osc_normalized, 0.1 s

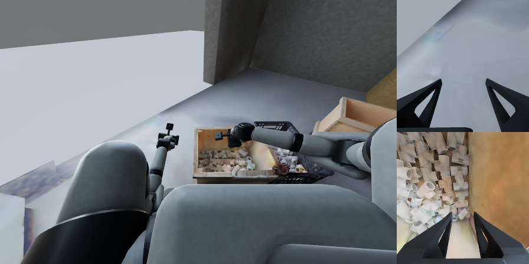R 484 -140 190, 21 -3 -98, 98 -6 21, 44. L 593 273 122, 75 11 -65, -3 -98 -20, 89. Base. Camera 63 60 740, 69 0 -72, 0 -100 0

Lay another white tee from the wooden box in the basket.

[0.001, 0.046, -0.157, -0.002, 0.009, 0.008, 0.00, 0.000, 0.000, 0.000, 0.000, 0.000, 0.000, -0.98, 0.000, 0.000, 0.000]
